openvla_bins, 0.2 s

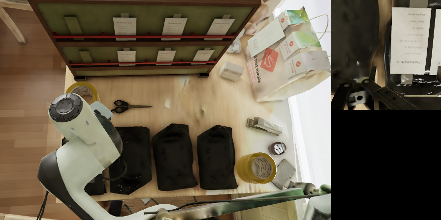R -239 123 793, -11 37 92, -99 6 -15, 88. Camera 899, 13 -26 -96

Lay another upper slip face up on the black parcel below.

137 118 121 157 126 133 255
